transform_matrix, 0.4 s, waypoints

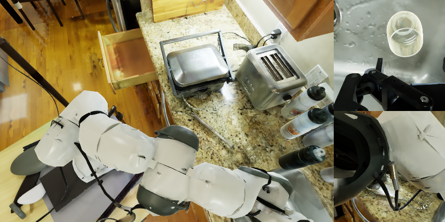R 410 -668 -62, 24 -5 -97, 21 98 0, 84. Camera 90 -339 871, 27 33 -90, 77 -64 0
matrix: -0.949 0.210 0.236 0.410 0.204 0.978 -0.050 -0.668 -0.241 0.001 -0.970 -0.062; gripper: 0.084

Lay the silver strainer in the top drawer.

matrix: -0.896 0.397 0.198 0.397 0.393 0.918 -0.063 -0.648 -0.207 0.022 -0.978 0.095
